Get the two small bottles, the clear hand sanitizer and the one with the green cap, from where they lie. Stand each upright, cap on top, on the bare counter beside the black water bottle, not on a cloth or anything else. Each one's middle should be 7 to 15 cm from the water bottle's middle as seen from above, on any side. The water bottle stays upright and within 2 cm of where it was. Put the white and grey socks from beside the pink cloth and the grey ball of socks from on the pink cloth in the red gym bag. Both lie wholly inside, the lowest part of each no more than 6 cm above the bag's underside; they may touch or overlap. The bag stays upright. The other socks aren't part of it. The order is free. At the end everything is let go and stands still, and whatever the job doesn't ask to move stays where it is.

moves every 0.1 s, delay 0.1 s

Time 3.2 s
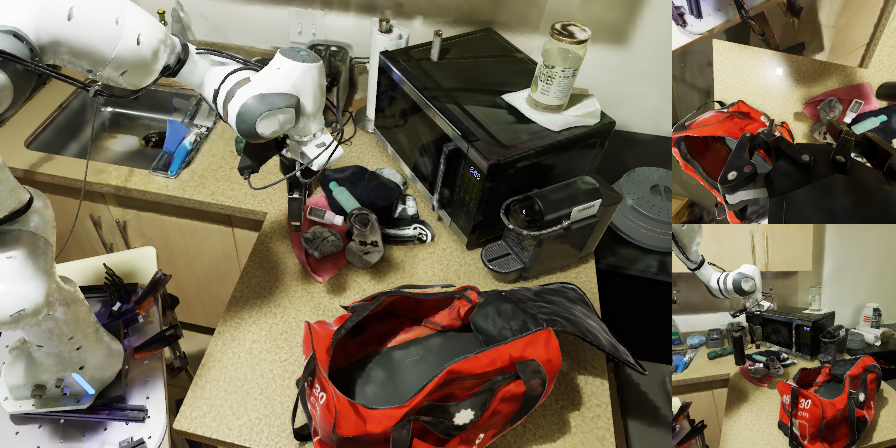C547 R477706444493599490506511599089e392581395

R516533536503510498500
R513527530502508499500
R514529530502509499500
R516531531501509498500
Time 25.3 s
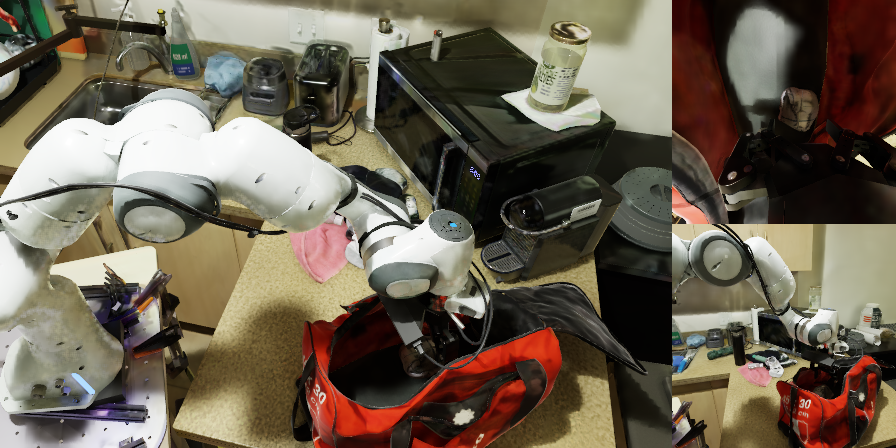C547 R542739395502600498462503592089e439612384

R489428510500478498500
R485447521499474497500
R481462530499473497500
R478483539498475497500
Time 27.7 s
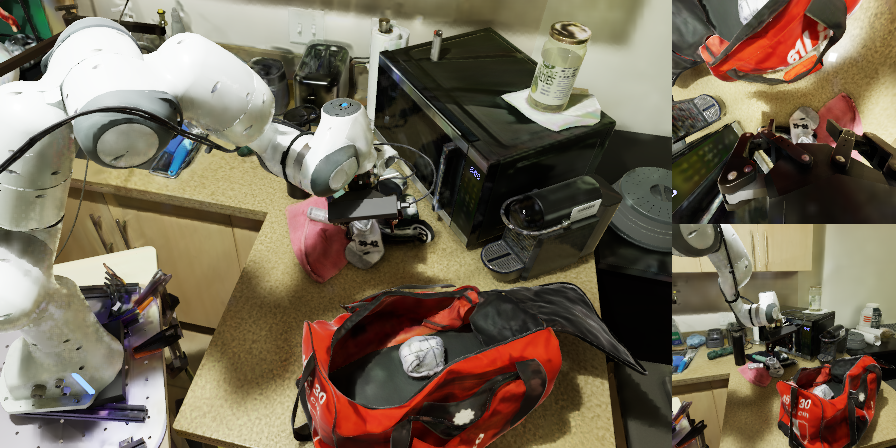C547 R514730457521598500402521502089e425599400

R495514546502487497500
R494515549502486497500
R497513544502488497500
R499513542502489497500
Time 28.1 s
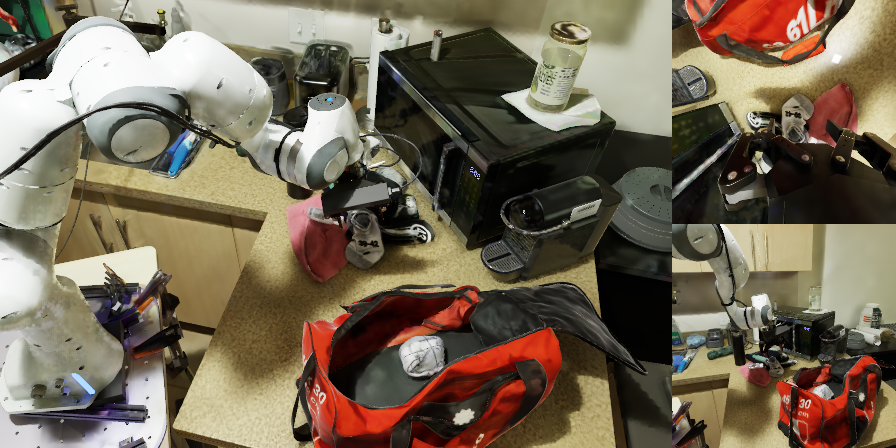C547 R509733467523597502403523489089e426600403

R502511537502490497500
R504511534502492498500
R505510531502493498500
R505509528502494498500
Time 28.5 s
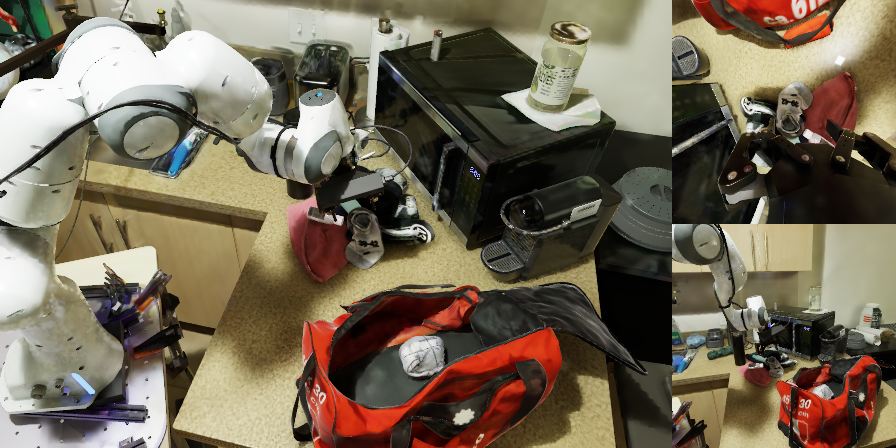C547 R507735475524597503405524481089e427602406

R506508525502495498500
R506508522502495498500
R507507521502496498500
R507507520502496499500
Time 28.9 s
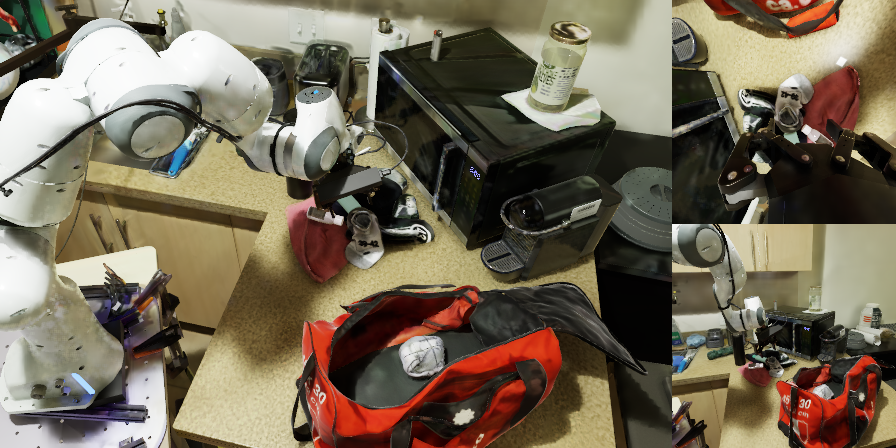C547 R505736479524597504406525477089e427603408

R507507520503496499500
R508507518503497499500
R508506516503498499500
R508506515503498499500
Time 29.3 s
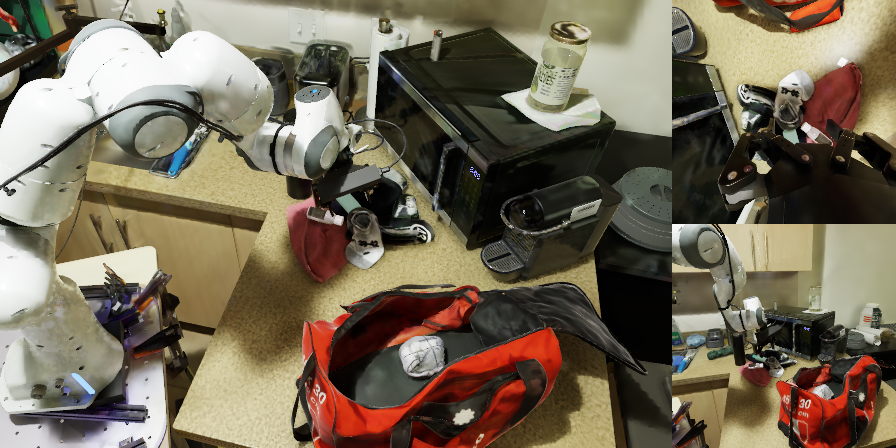C547 R505737480524597504406525475089e427604409

R508505514502499499500
R508505513502499499500
R508504513
R508504512
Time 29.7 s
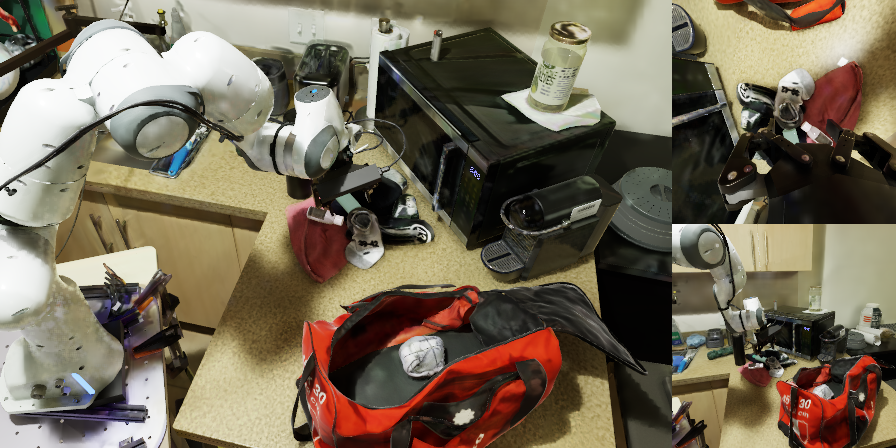C547 R505737481524597505407525474089e428605409

R508504510
R506504507
R504503503
R502501501
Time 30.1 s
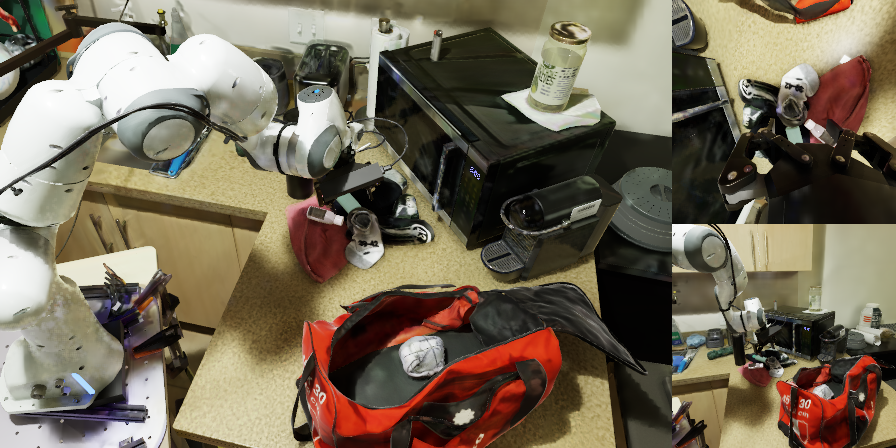C547 R507738484525597506407526474089e429606410

hold
R500498499
R499498499
R499498499
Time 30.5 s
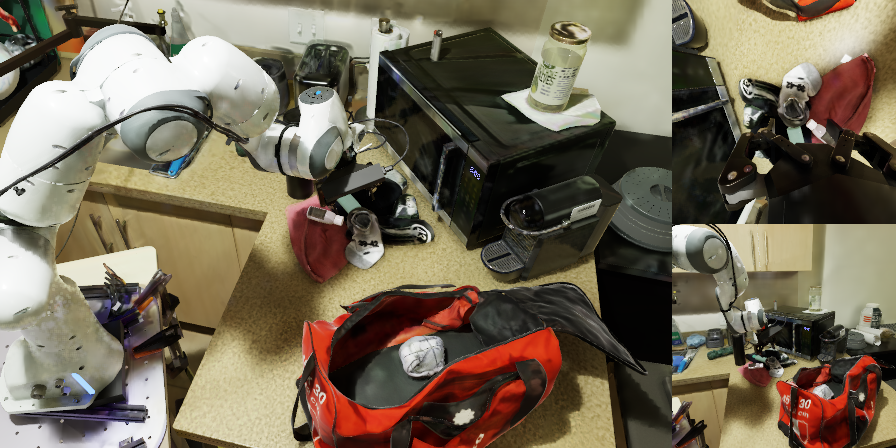C547 R507738484525597507407526474089e429607410

R498498499
R498498499
R499498498
R499498498
R499498498
R499498498
R499498498
R499499498
R498499498
R498500498
R498500498
R498500499
R498500499
hold
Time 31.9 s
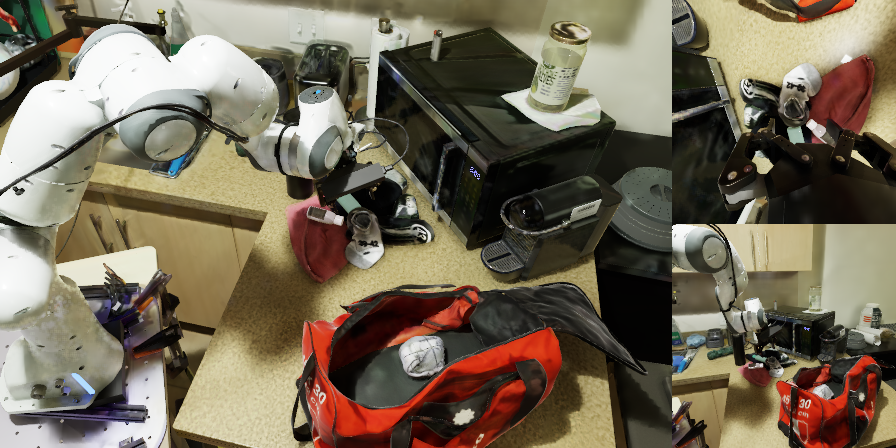C547 R507738484525597507407526474089e429606410

hold
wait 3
R504515501
R508529502501502500500
R511540503
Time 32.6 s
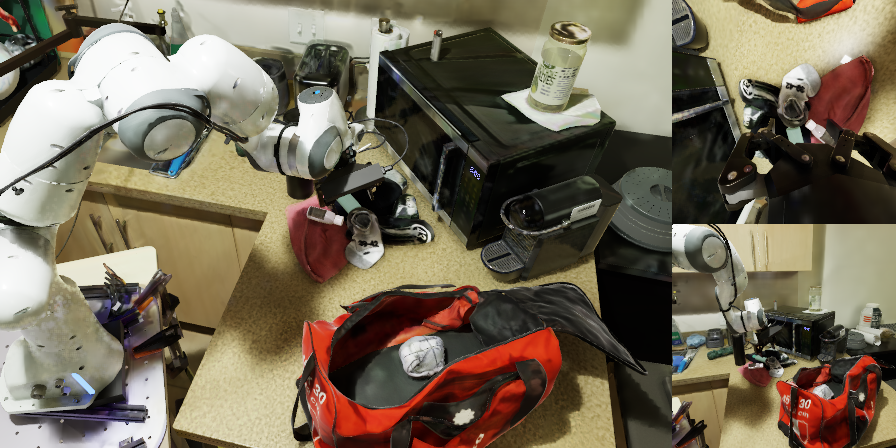C547 R507739483525597506407526474089e430607411

R513546507
R515544510501502499500
R516539512501503499500
R516531513502503498500
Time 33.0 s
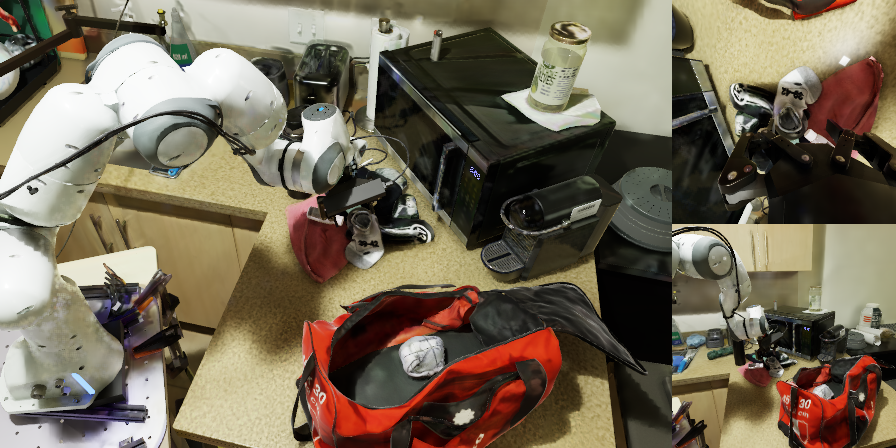C547 R508750481524597505406524474089e433612413

R515525513502502498500
R514521512502502498500
R513519511
R512518510
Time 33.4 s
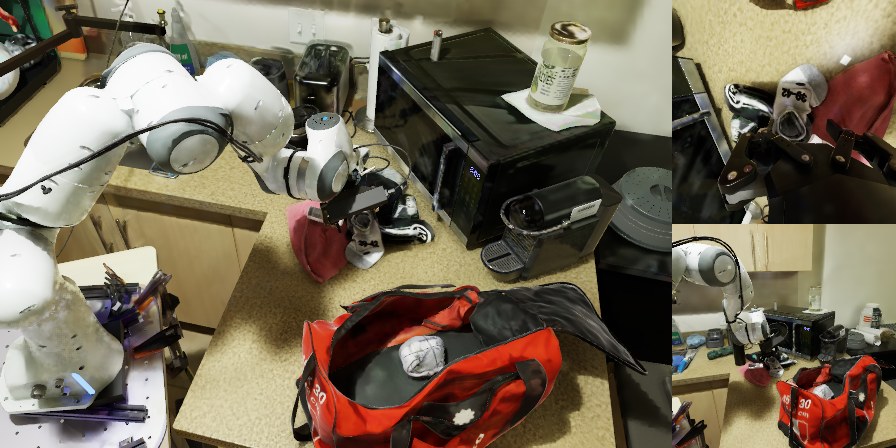C547 R510754482524597505406525475089e435617415

R511518510
R511518510
R510518510
R510516509
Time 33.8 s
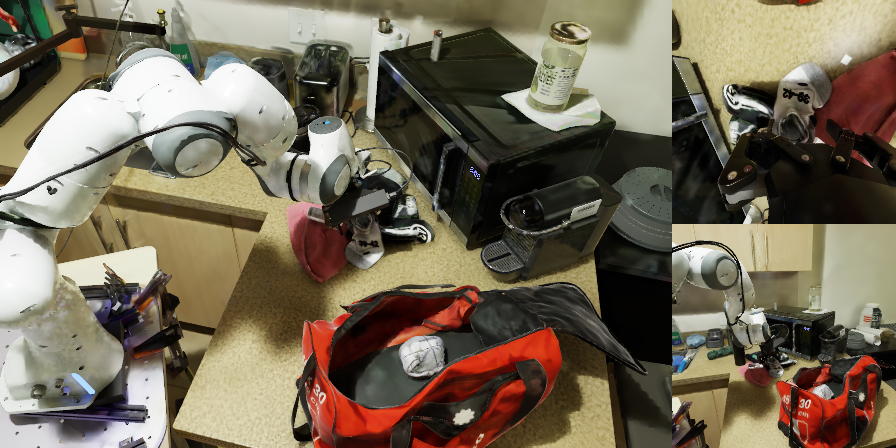C547 R511757483524597505406525475089e436619416

R509513509
R508511509
R507509509
R507509509
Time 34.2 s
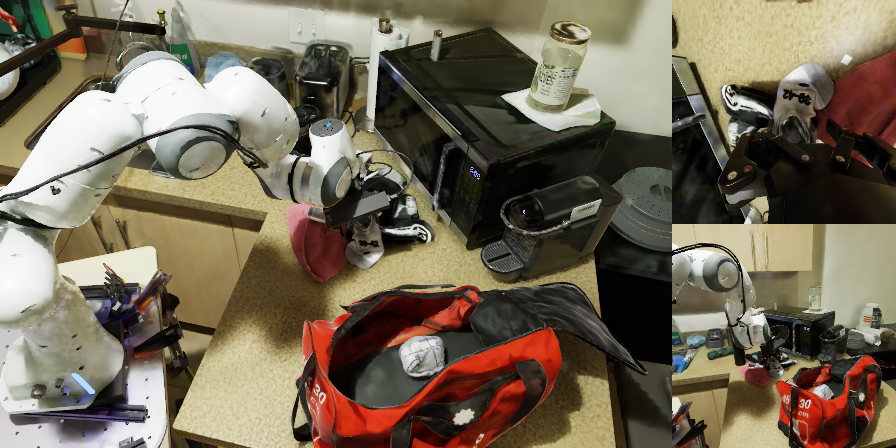C547 R511758483524597505406525475089e437620416

R507509508
R506508507
R505507505
R503504503
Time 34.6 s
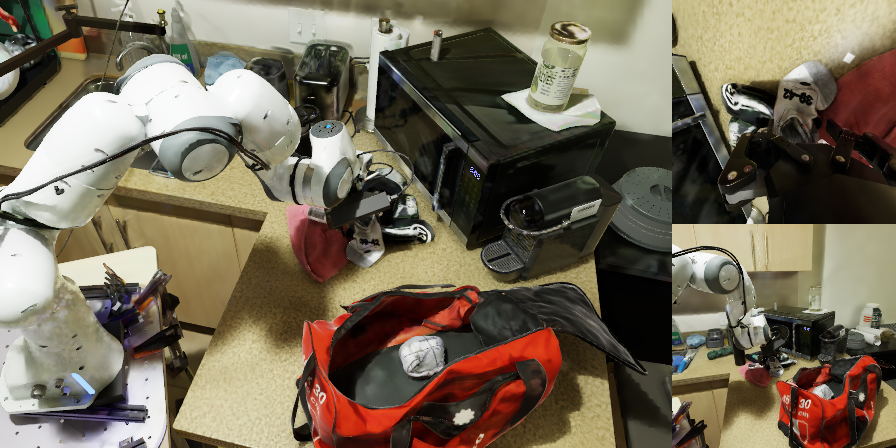C547 R512760485525597506406526477089e438622417

R501501502
hold
R499497500
R499497499
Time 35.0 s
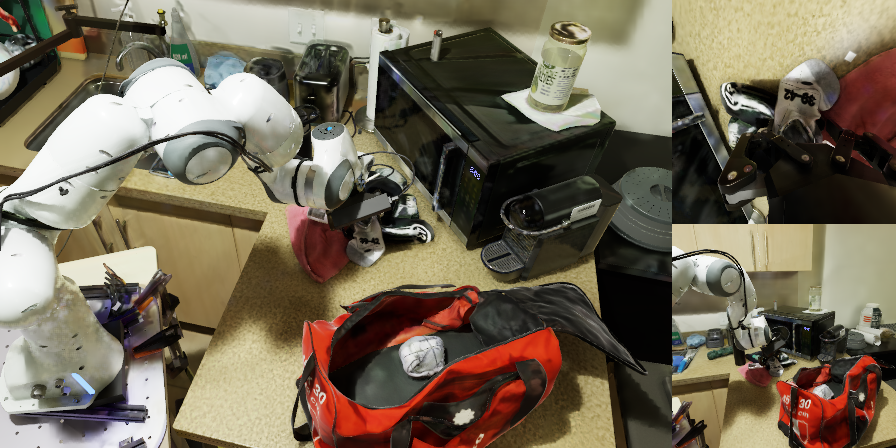C547 R513761486526596506406526477089e438623417

R499498498
R499498498
R499498498
R499498498
R499498498
R499498498
R499498498
R499498498
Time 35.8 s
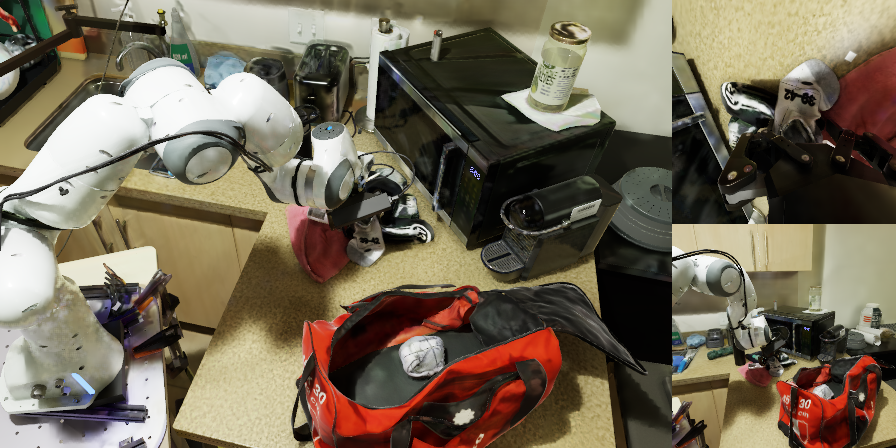C547 R513761486526596506406527477089e438623417

R498498498
R498498498
R498499498
R498499498
R498500498
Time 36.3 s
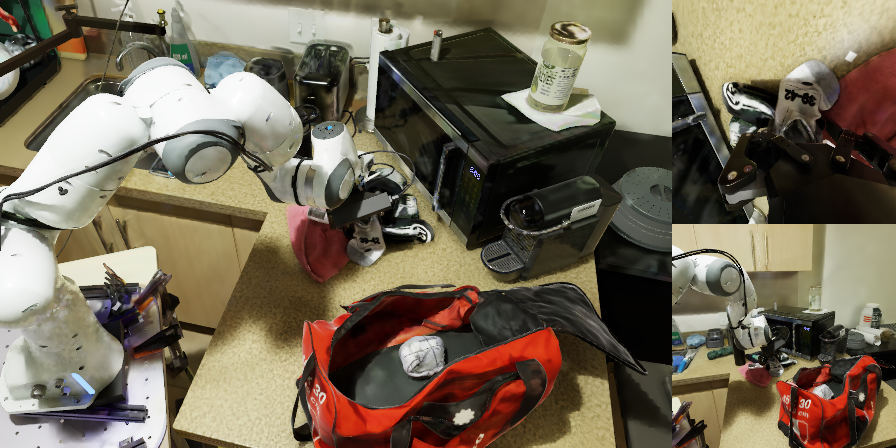C547 R513760485526596506406527477089e438623417

R498500499
hold
hold
hold
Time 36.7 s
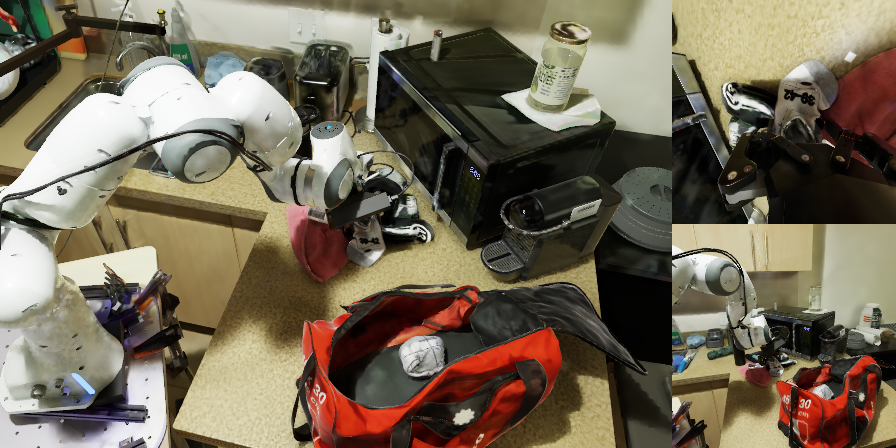C547 R513760485526596506406526477089e438623417

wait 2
R500500500500500500460
R500500500500500500460
R500500500500500500460
R500501500500500500460
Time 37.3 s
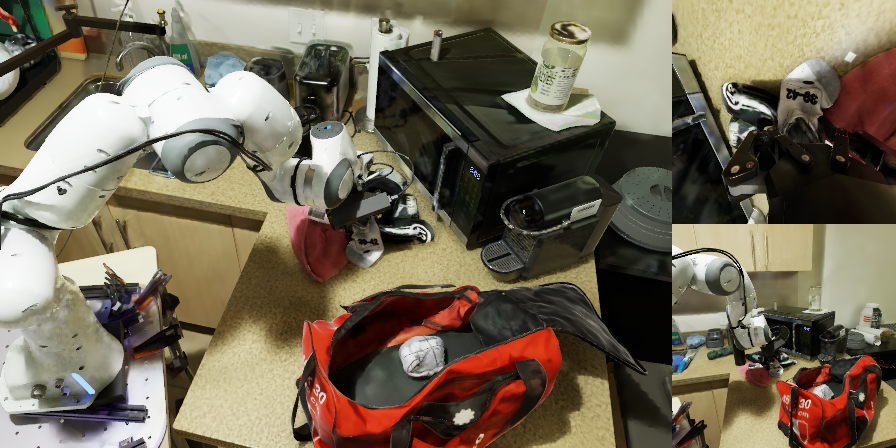C547 R513760485526596506406527477066e438623417

R499502499500500501460
R499503499500500501460
R499503499500500501460
R499503500500500501460
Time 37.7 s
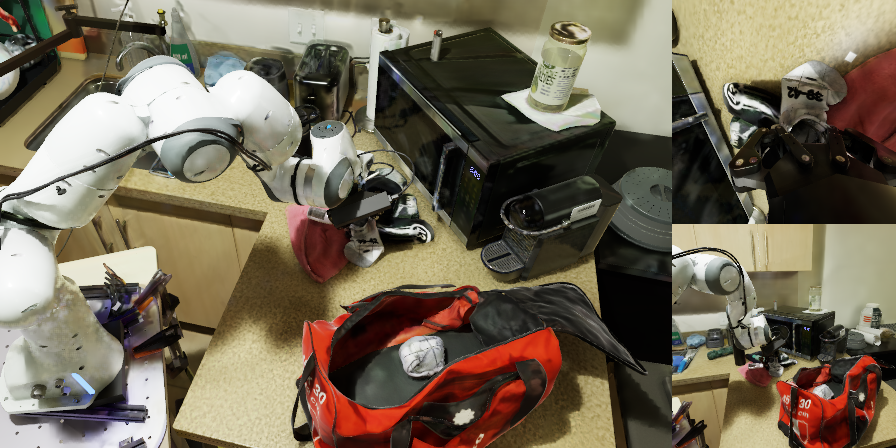C547 R513760485526596506406527477058e438622417

R499503500
R499502500
R500502501
R500502501
R499502501
R499502501
R500502501
R500502501
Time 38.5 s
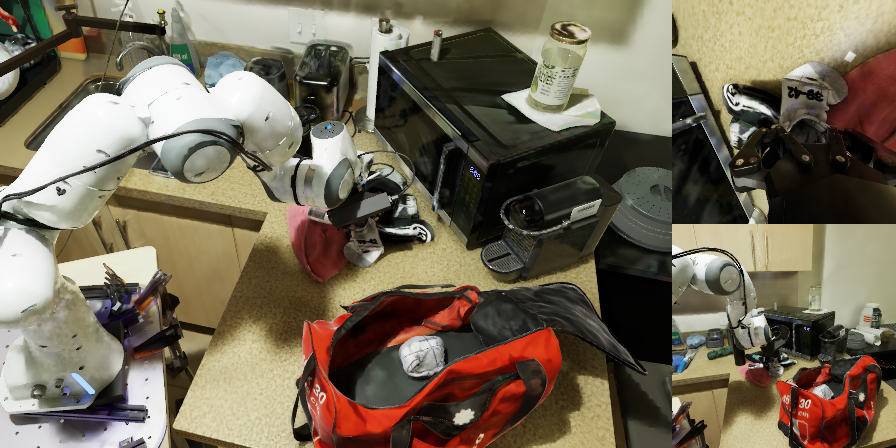C547 R513760485526596506406526477057e438622417

R500502501
R500502501
R500502502500500500460
R500502502500500500460
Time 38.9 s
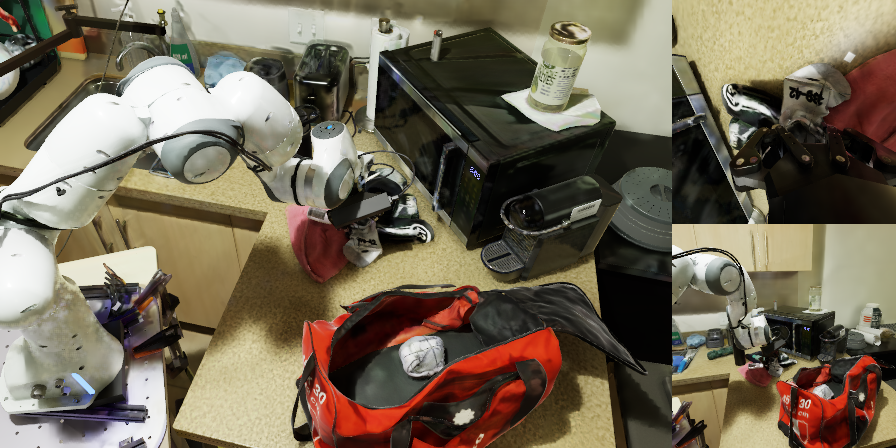C547 R513760485525597506406526477056e438622417

R501501502500500500460
R501501502
R501493502
R501485502
R501462501500503500490
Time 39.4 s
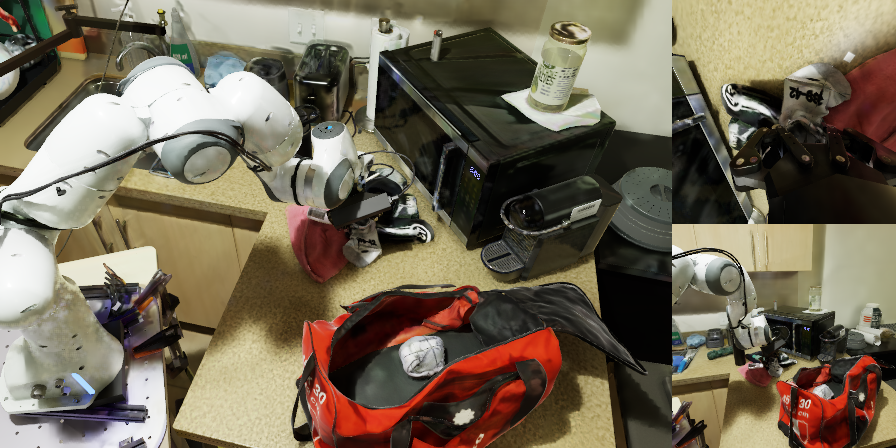C547 R513760485525597506406526477056e438621416

R501440500501506500490
R503423491501513501490
R503414481501519501490
R499433479500516501490
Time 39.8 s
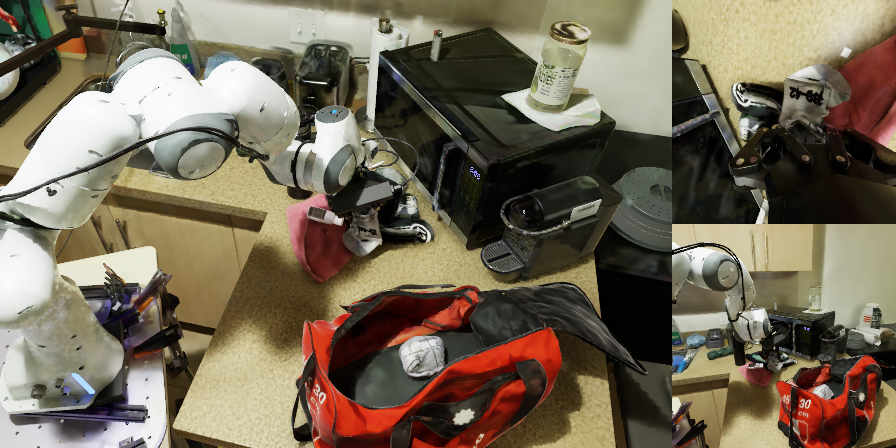C547 R514746486523597506404523486056e435616414

R498441466501519501490
R497447456501522502490
R499452448502524502490
R500454445501523501490
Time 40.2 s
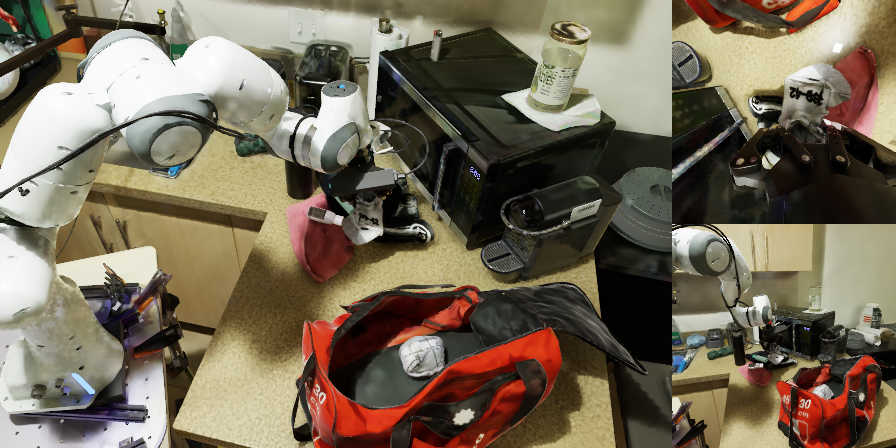C547 R516733478520598503402520504056e430607409

R499457446501522501490
R496466459500517500490
R496467461501516500490
R496467460501517500490
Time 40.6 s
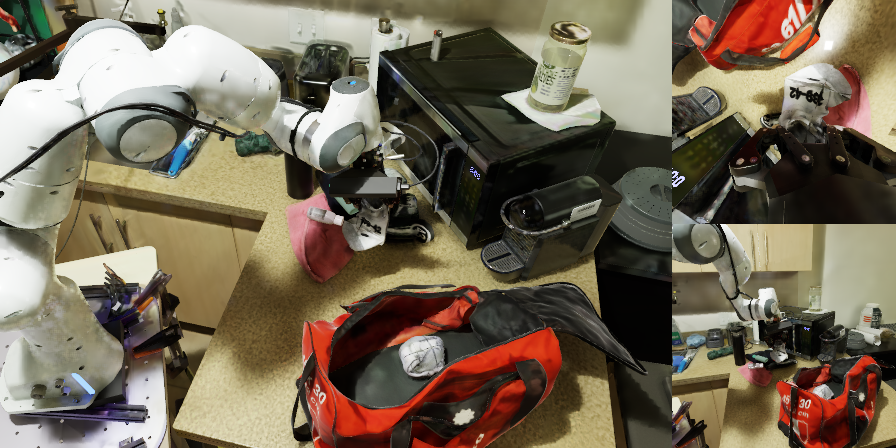C547 R518725466518598501404518520055e426601403

R498465455501519500490
R498469461500516500490
R499468459500517500490
R499468457500518500490
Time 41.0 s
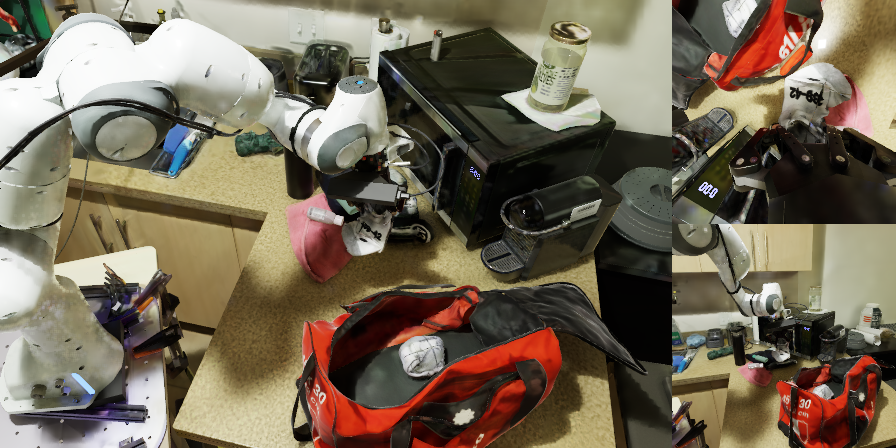C547 R519720456515599500407515533055e423597400

R500466452501520500490
R499470460500516499490
R500471457500517499490
R499473454500518500490
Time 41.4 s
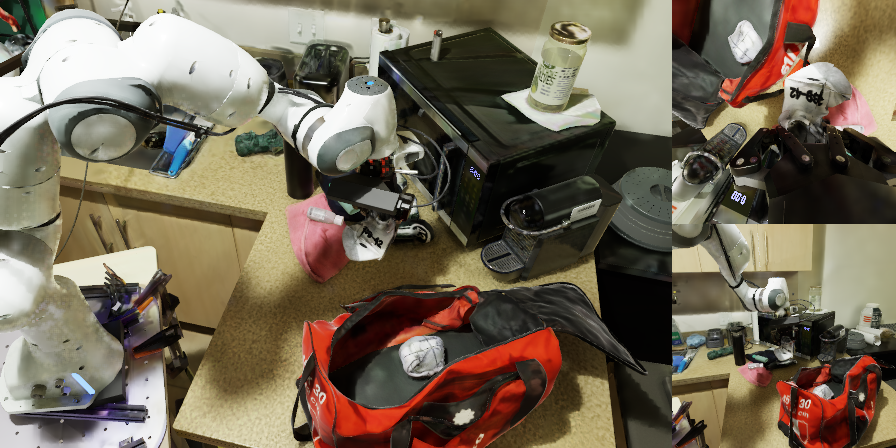C547 R521714446513599499412512546055e420594396

R500472449500520500490
R500476458500516499490
R500477456499517499490
R499478454500518500490
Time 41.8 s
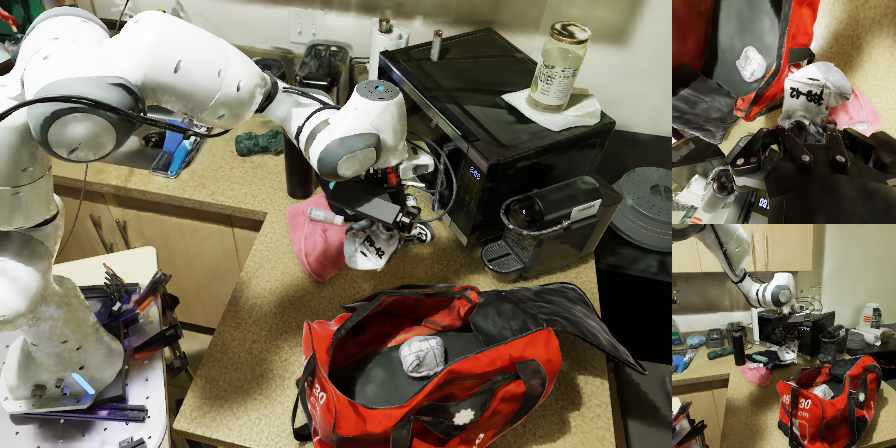C547 R522710435511599499419510558055e417592393

R500478449500521501490
R500480458500517500490
R501481456499517499490
R501482455500518500490
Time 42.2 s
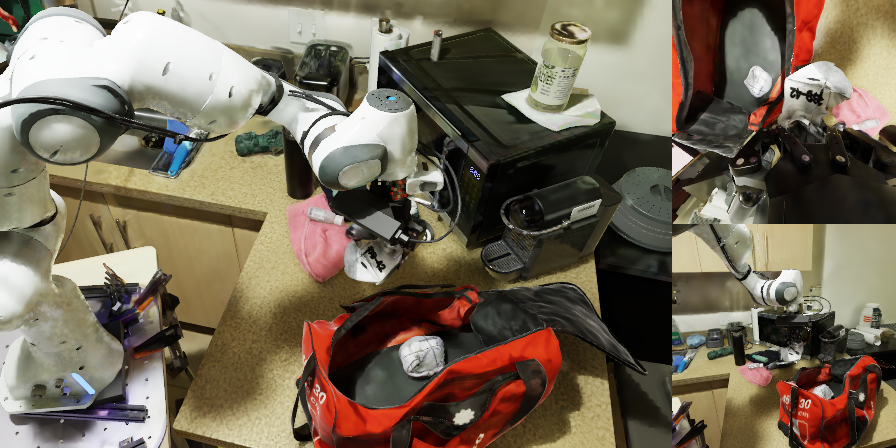C547 R524708424508600498428507569055e416591391

R502483449500520500490
R501484457500517500490
R502484455499517500490
R503485455500518500490
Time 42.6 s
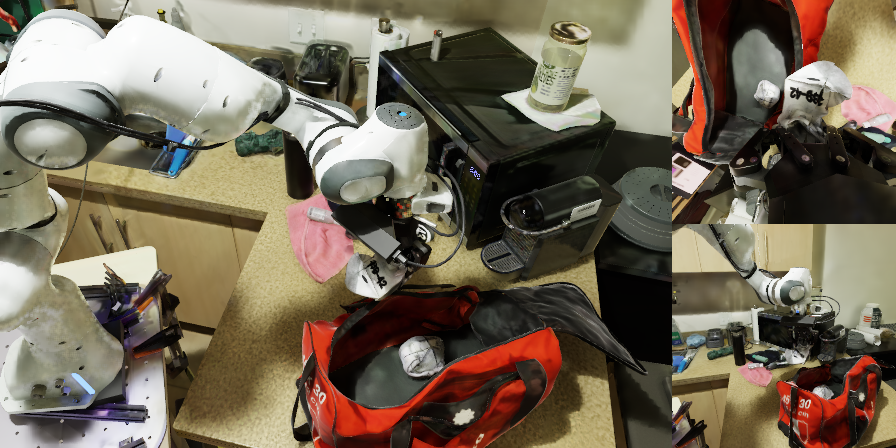C547 R525708412506600498438505578055e416590388

R504484450500520500490
R504484458500517500490
R505489457500519500490
R506494456500521501490
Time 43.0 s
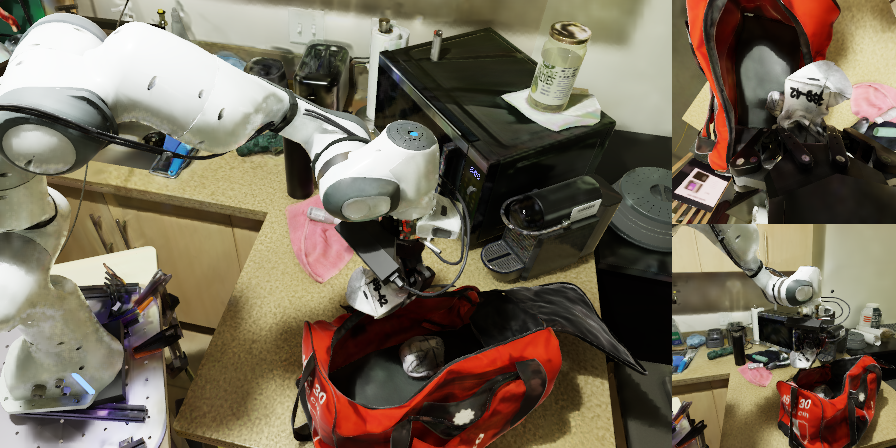C547 R526707401504600499449503586055e416590386

R506497458500521501490
R507510462500523501490
R508522467500525502490
R507521476500522501490
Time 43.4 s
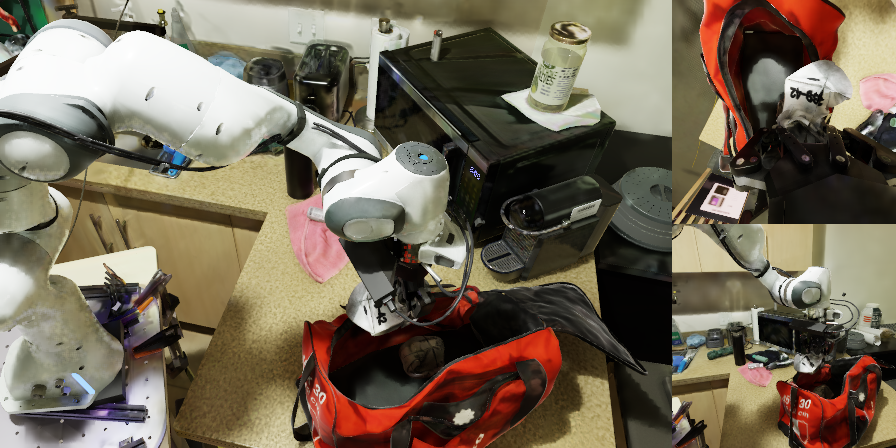C547 R526710391500600500466500594055e418592384

R509528484500516500490
R510532489499512498490
R511537492499510498490
R510528492499508497490
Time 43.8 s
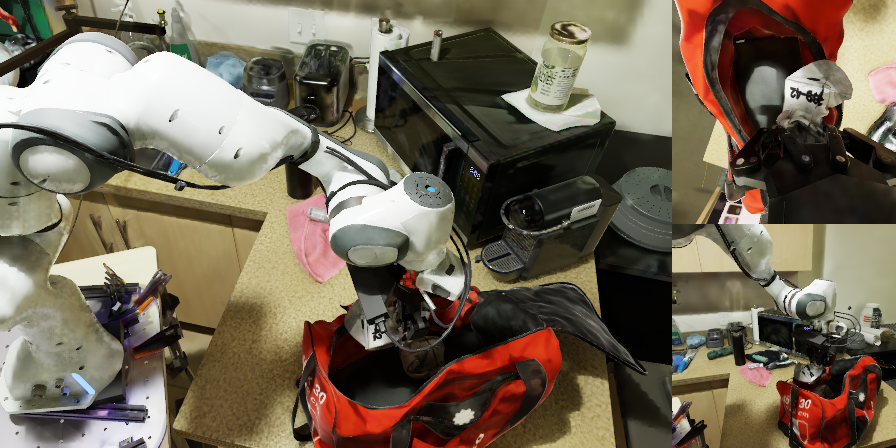C547 R526722389497600501476498597055e424596383

R510529491498506497490
R510531491498506496490
R511535491498505496490
R510528491498505496490
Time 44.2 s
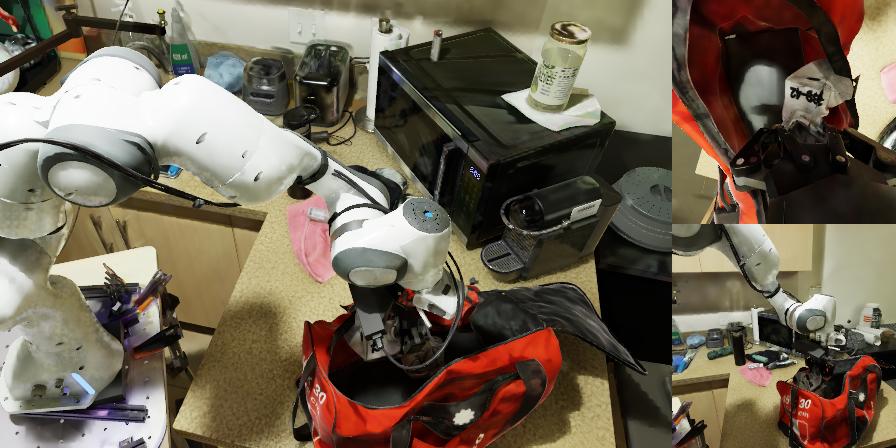C547 R526733389497600502477498597055e429600383

R510529491498504496490
R511527491497504496490
R511525491497504496490
R511523491497504496490
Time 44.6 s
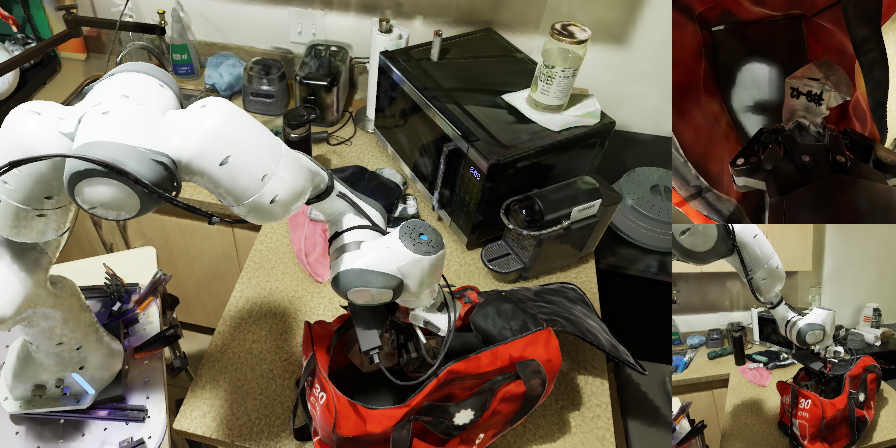C547 R525744389496600502478497597055e434605383

R512518491497504496490
R512513491497504496490
R512509491497504496490
R512505491497504496490
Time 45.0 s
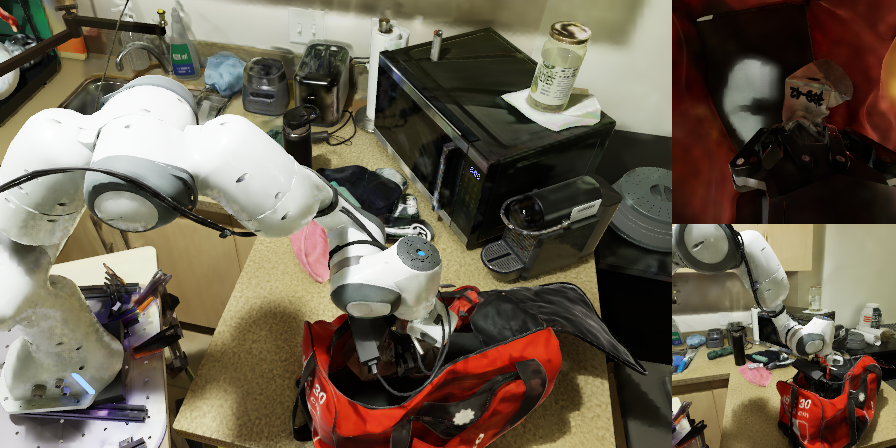C547 R525752389496600503478497598055e438609382

R512503491496504496490
R512502491496504496490
R512502491496503496490
R511502491497503496490
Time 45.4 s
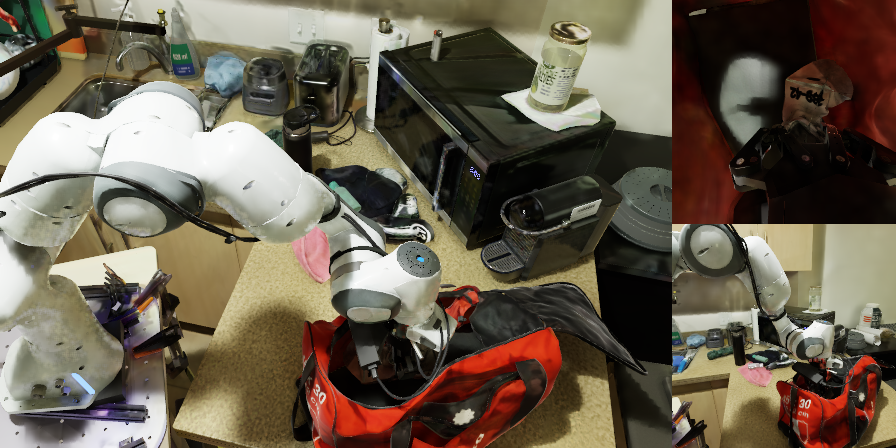C547 R525755389496600502478497598055e439611382

R511499491497503496490
R511496490497503496490
R511494490497503496490
R511492490496503496490
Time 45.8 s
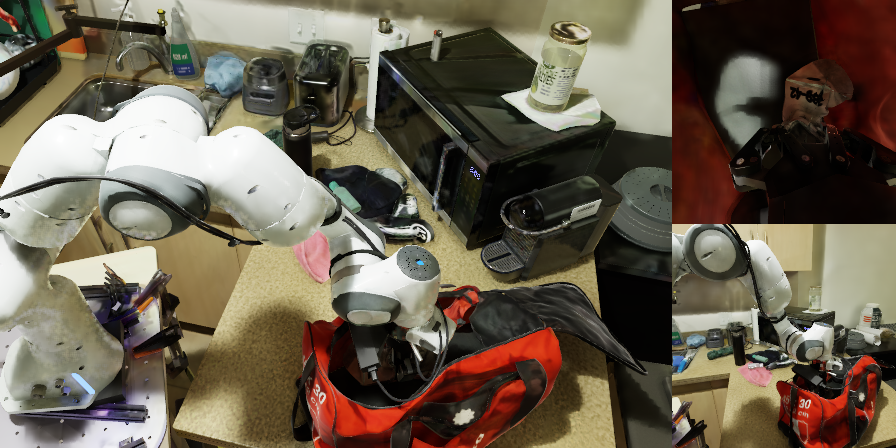C547 R525757389496600503479497598055e440613383

R511492490496503496490
R511492490496503496490
R508493492497503497490
R505494494498502498490
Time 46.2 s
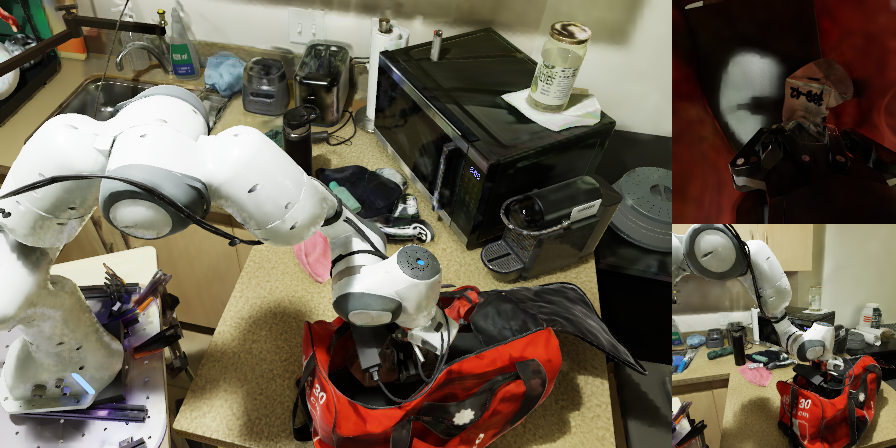C547 R528756388499600501481499598055e440613383

R502496496
R499497498
R498497499
R498497500
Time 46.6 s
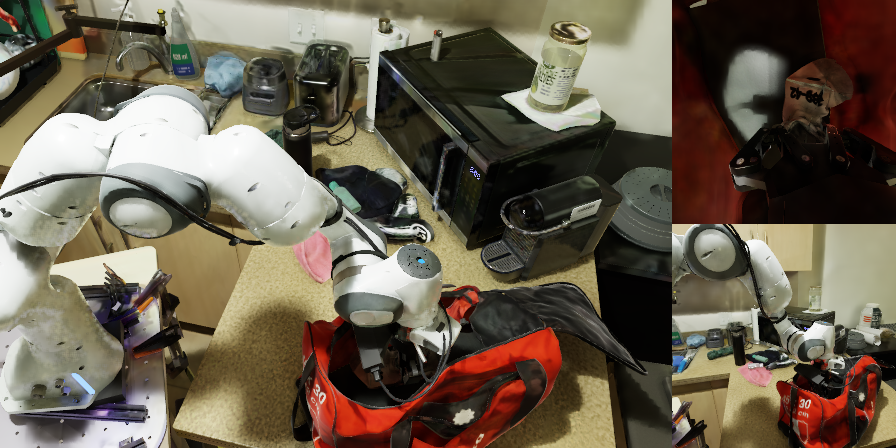C547 R529755387500600500482500598055e440613383

R497498500
R497498500
R496499500
R496500500
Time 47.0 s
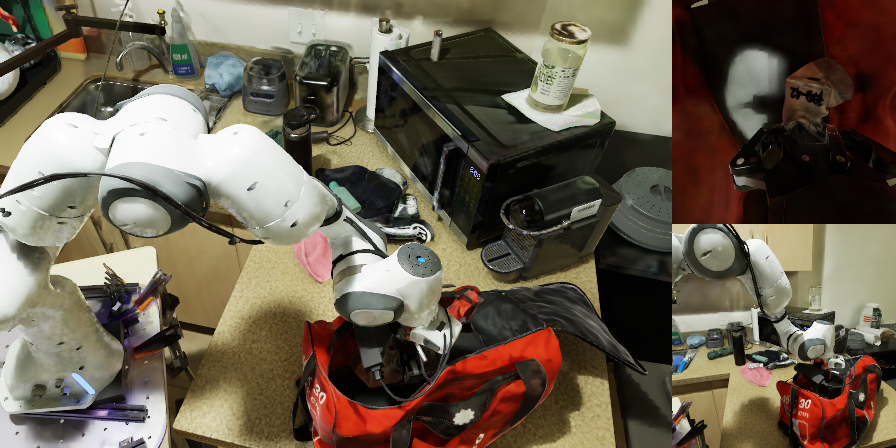C547 R529755387500600500482500598055e440612383

R496500500
R497500500
hold
hold
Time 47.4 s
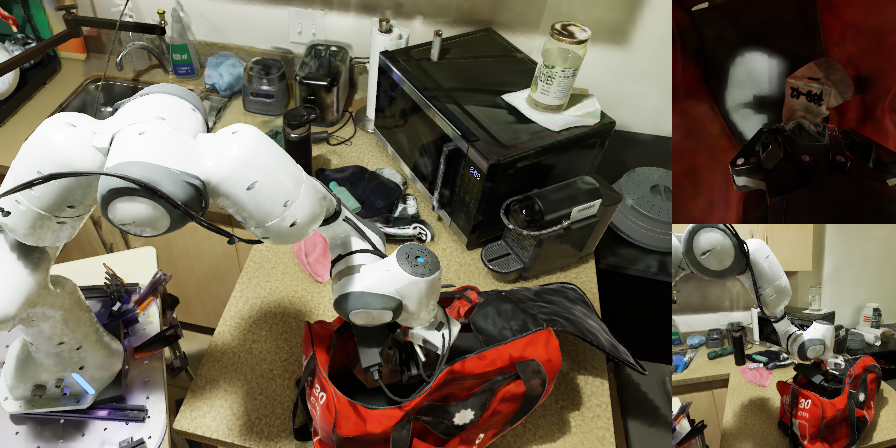C547 R528755387500600500482500598055e440612383

hold
hold
hold
hold
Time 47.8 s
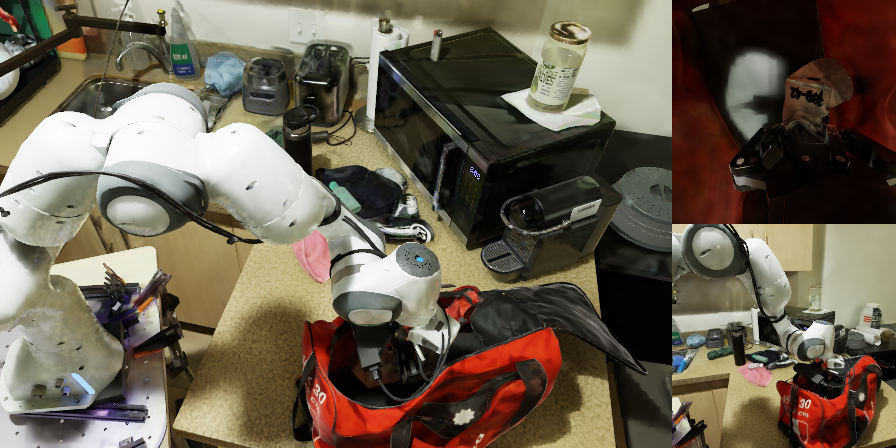C547 R528755387500600500482500598055e440612383

hold
hold
hold
hold
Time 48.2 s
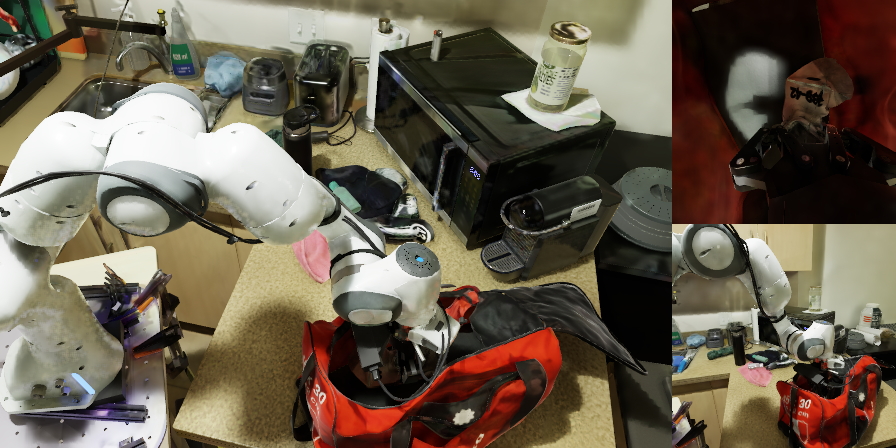C547 R528755387500600500482500598055e440612383

hold
hold
hold
hold
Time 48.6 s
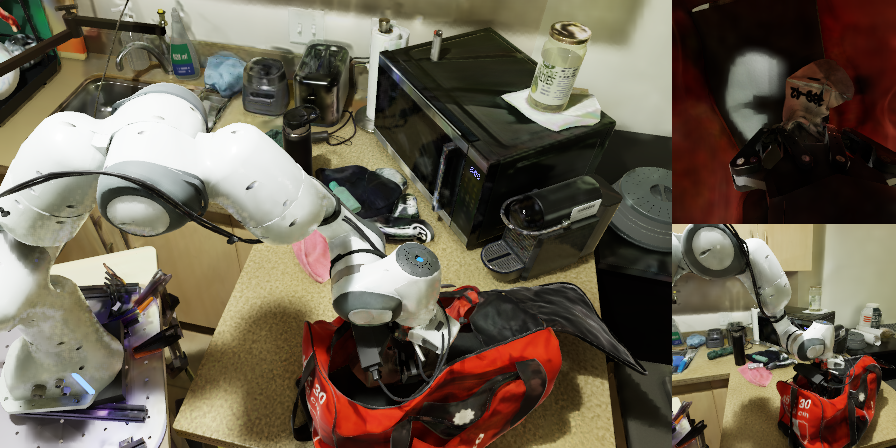C547 R528755387500600500482500598055e440612383

hold
hold
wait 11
R500500501500499500527
R500500501500499500527
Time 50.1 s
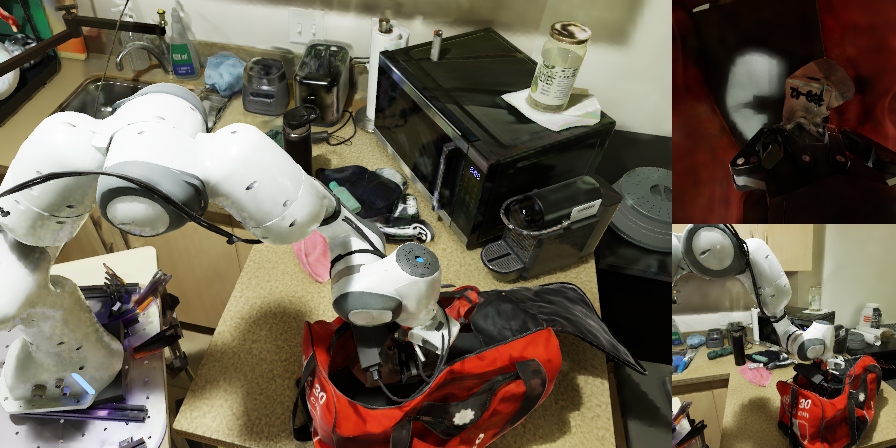C547 R528755387500600500482500598054e440612383

R500500501500500500527
R500500501500500500519
R500500500500500500509
hold
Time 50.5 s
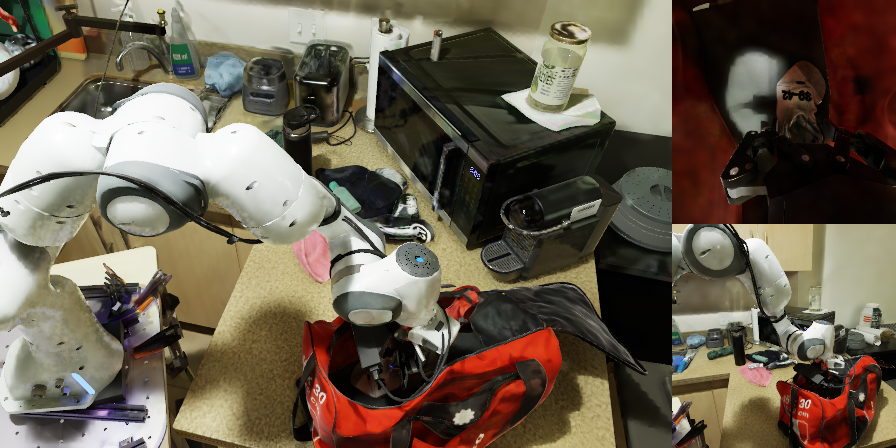C547 R528755387500600500481500598081e440612383

hold
hold
hold
hold
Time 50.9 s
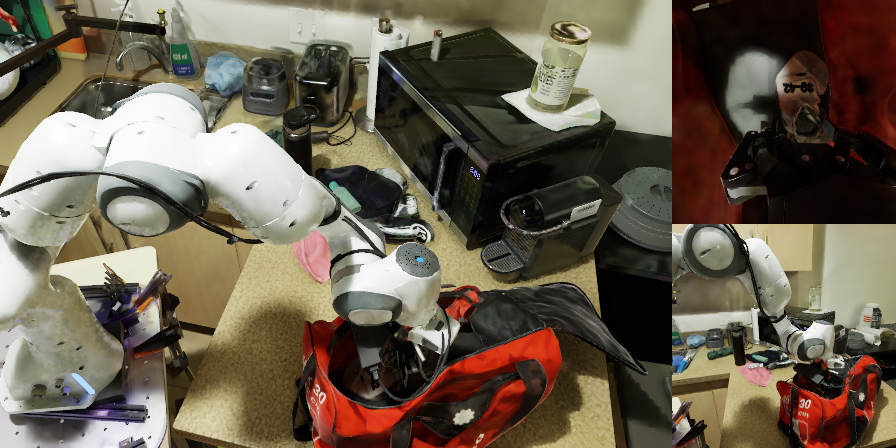C547 R528755387500600500481500598081e440612383

hold
hold
R500489500
R500477500
